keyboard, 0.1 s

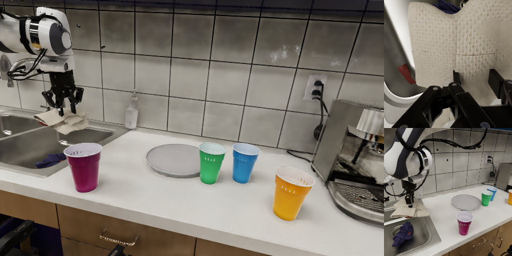R -472 201 721, -5 99 15, 47 -11 88, 42. Camera 476, 3 29 96, 100 -9 0

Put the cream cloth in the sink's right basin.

> a8 f8 s1 e2 x37
